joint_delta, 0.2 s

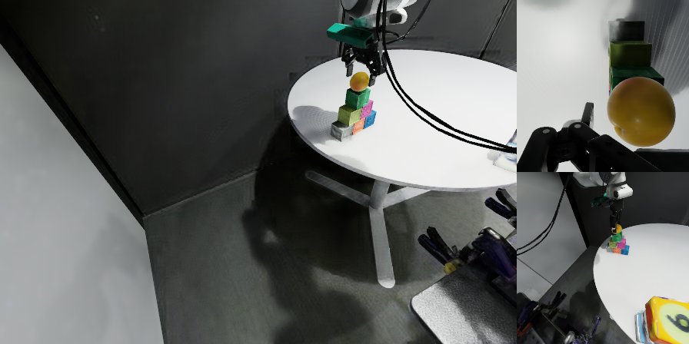R joints 8 51 -16 -77 15 124 74, 739 -46 193, 0 0 -100, 99 11 0, 88. Camera 134 551 614, 67 -23 -70, -43 -90 -11

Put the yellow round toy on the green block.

R499501500505500495500499
